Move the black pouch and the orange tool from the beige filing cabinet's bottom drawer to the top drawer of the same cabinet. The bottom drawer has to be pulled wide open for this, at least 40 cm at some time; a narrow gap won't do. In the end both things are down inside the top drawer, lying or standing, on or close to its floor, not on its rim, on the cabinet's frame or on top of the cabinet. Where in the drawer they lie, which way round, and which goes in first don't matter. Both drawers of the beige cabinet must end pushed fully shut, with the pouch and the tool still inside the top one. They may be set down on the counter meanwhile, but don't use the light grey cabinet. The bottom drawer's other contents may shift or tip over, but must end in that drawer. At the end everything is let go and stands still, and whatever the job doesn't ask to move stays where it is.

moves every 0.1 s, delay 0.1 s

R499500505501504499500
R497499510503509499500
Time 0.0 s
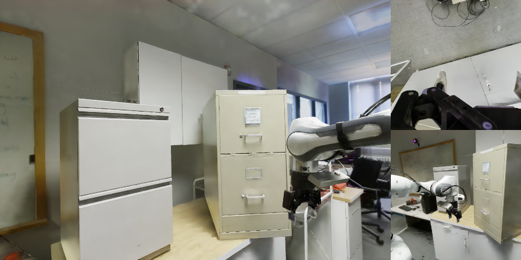C499 R588579414496600503407497463084e624509297

R495499519505516498495
R493498527507521497495
R493498532508525496493
R494498535509527495500
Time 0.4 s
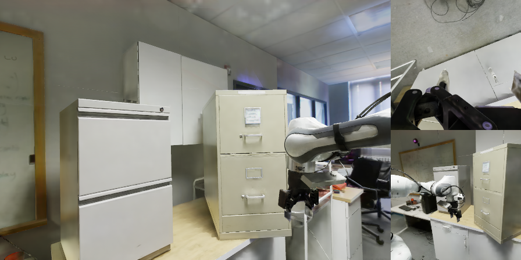C499 R585579418497600509402499479078e623508298

R495496537509527496494
R495495538509528496500
R495495539510528497493
R495495540510528498500
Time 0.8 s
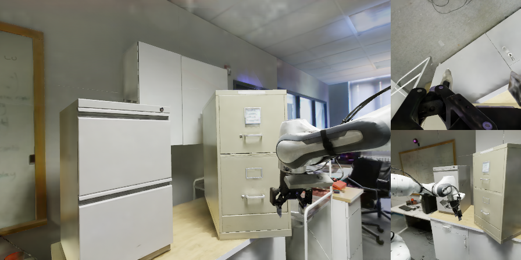C499 R583579426502599517400501502071e619507301

R495495539511527499494
R495495539511527499500
R495495539511527500494
R494494539512527500500
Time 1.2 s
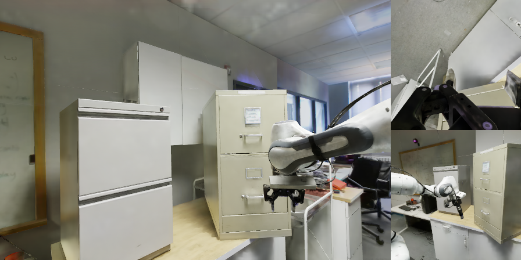C499 R581578435507596525404499529064e615506305

R493494539512527501494
R493495539512527502500
R493495540513526503494
R493495540513526503500
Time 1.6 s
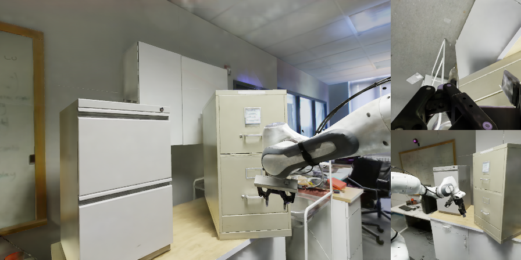C499 R578577446513593535417491555057e611505310

R493495540514526504494
R493495540514525505500
R492495540514525506494
R493495540514524506500
